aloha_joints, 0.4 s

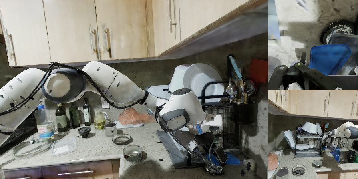R joints -26 48 -11 -78 18 151 -11, 705 -468 81, 39 -21 -90, 56 83 5, 87. Camera 80 -650 467, 69 72 -11, 71 -70 -7
[-0.448, 0.839, -0.185, -1.364, 0.307, 2.634, -0.194, 0.99]

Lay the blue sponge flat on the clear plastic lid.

[-0.446, 0.830, -0.187, -1.376, 0.305, 2.632, -0.190, 1.00]
